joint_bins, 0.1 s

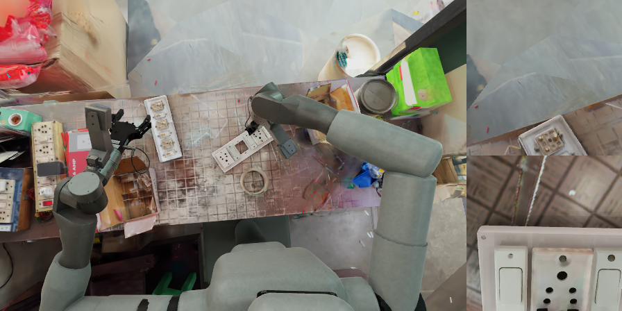R joints 103 8 -127 -71 -26 -59 30, 440 -25 33, -4 6 -100, -52 85 7, 14. L joints 13 65 -21 -125 -80 55 12, 467 330 195, 78 -23 -58, -28 -96 0, 70. Camera 266 72 927, 10 -2 -100, -7 -100 1

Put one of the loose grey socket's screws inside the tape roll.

127 128 128 128 127 129 128 51 128 128 128 128 128 128 128 255
